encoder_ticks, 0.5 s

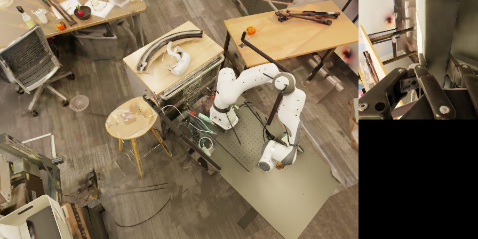R joints 47 -54 124 -126 96 79 117, -141 475 91, -88 -4 -48, 48 -11 -87, 31. Camera 778 449 1584, -30 -35 -89, -76 65 0
2580,1432,3460,619,3143,2942,3381,31

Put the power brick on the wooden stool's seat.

2582,1440,3453,617,3135,2941,3382,0
